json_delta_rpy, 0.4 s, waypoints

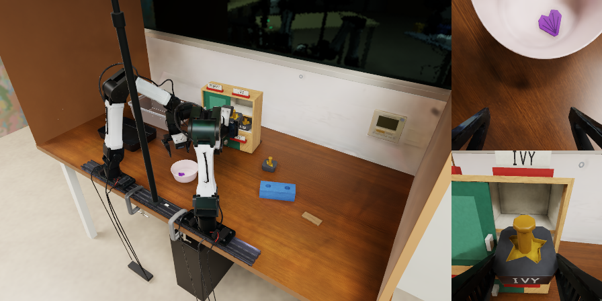R 416 -79 213, 99 12 -5, 12 -99 3, 60. L 268 118 55, -13 -23 -97, -87 50 0, 81. Camera -598 -742 901, 67 47 -57, 57 -82 -1

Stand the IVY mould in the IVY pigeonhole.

{"right": {"position": {"x": 1.3, "y": -0.8, "z": 10.1}, "rotation": {"roll": 1.2, "pitch": -1.6, "yaw": 0.0}, "grip": 0.21}, "left": {"position": {"x": -0.2, "y": -0.1, "z": 0.0}}}
